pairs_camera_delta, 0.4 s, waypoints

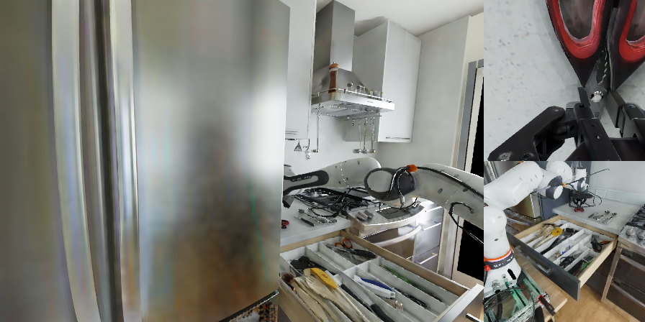R 145 345 1034, -27 93 23, -45 8 -89, 24. Camera 450, 2 -100 -9

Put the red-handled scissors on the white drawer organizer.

position x=+13 y=-37 z=-12 rotation rx=-0.4 ry=+0.1 rz=-0.2 grip=-24
